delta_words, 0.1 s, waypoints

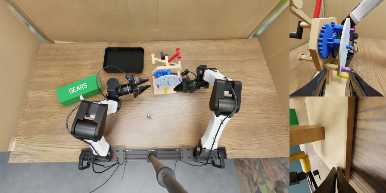R 183 870 347, -81 58 -4, 58 81 4, 0. L 5 727 326, 96 2 29, 29 -4 -96, 31. Camera 893, -1 94 33, 100 1 0

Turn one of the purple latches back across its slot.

R right 3 down 26 near 14 tipnear 3 ccw 2 tipright 4 open 1 L right 18 up 5 near 32 tipnear 5 ccw 14 tipright 2 open 1
